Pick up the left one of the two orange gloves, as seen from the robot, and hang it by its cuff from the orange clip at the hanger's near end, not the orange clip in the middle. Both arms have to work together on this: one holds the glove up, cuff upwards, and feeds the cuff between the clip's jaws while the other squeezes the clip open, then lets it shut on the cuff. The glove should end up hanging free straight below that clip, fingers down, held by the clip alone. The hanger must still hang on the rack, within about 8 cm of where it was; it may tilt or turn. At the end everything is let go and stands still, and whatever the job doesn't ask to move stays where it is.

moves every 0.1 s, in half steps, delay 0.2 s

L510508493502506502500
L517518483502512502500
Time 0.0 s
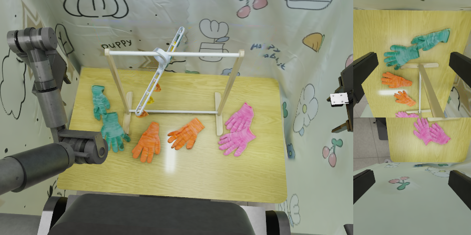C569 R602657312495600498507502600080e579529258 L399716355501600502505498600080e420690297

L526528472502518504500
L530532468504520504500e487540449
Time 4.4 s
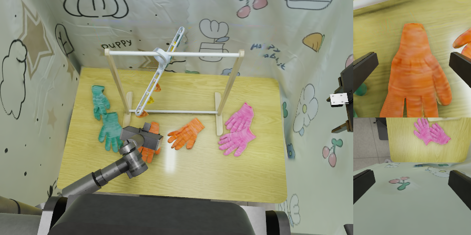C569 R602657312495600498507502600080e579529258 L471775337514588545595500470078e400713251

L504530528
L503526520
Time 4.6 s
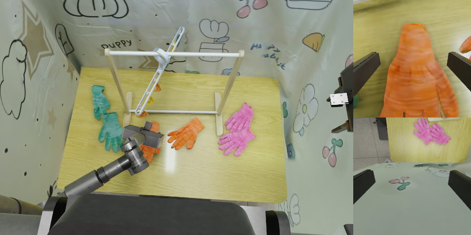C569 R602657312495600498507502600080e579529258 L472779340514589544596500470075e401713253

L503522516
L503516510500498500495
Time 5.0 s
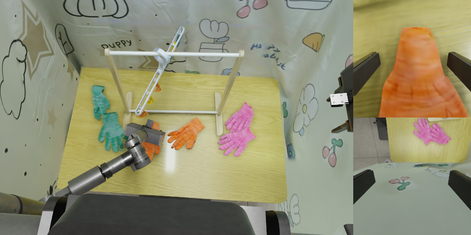C569 R602657312495600498507502600080e579529258 L472784344514589544596500471074e403712256

L500506502e491498511
L498502502502500500460
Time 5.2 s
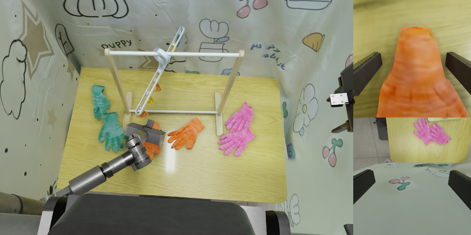C569 R602657312495600498507502600080e579529258 L473785344514589544596499471071e403712256

L500500500500500500460
L500500500500500500480
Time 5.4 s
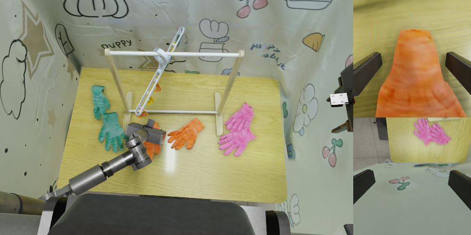C569 R602657312495600498507502600080e579529258 L474785345514588545596499471061e403712258

L502500502502500500481
L500502500500500500481
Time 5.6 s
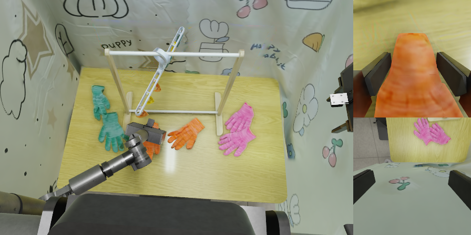C569 R602657312495600498507502600080e579529258 L474785345514588545596499471050e403712257

L500500500500500500481
hold
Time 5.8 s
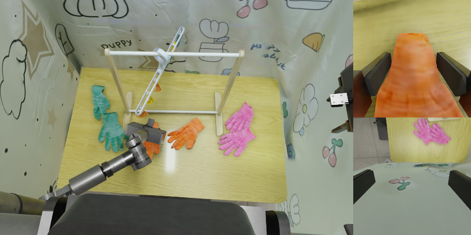C569 R602657312495600498507502600080e579529258 L473785345514588545596500471050e403712257

R484508503502506502500 L500490498504500496490
R466518506504512506500 L500482496507500490490
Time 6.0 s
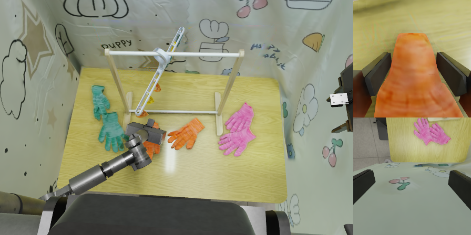C569 R602657312495600498507502600080e579529258 L473785345514588545596499471050e403712257

R452526509504516508500e512500501 L496478492511498487490
R445530511504520508500e516500503 L493474490513498487490
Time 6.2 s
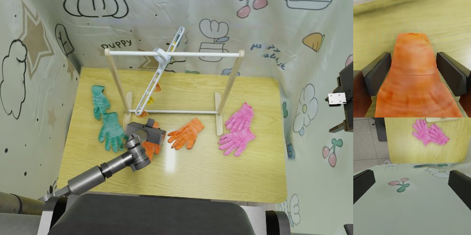C569 R600658312493600500511501599080e579529258 L474783345516587547596498471050e401712256

R424538511507524514493 L493466486515500483490
R415544513509528513493 L493460486517500479490
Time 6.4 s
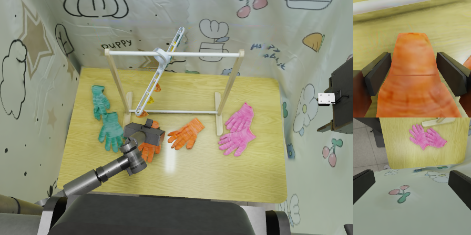C569 R594662314491600502518499598080e579529259 L474780345521583552596494472050e398713252

R409548513509530513495 L491456483521498477490
R405552514509532515500e492514527 L491450483523498475490e465496418
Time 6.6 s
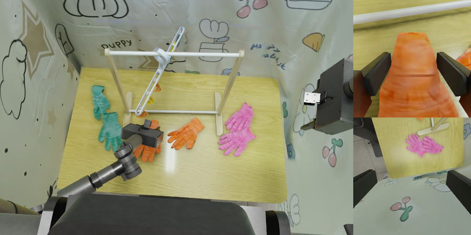C569 R585666316486599508529497596075e579530260 L474775344527578557595488471050e394713247

R403554514509532515495e496516532 L491452479523498475490
R401554512509530515500 L489452479523498475490
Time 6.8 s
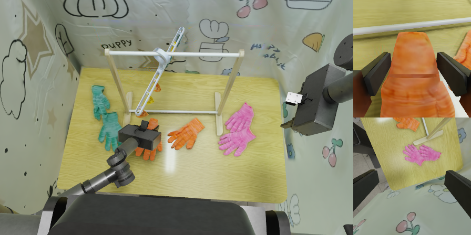C569 R575671318482597514541494591071e577531262 L474769343534569564594482470050e390713239

R403554512509532515495 L491456477523500479490
R401554512509532515500 L491456481525500480490
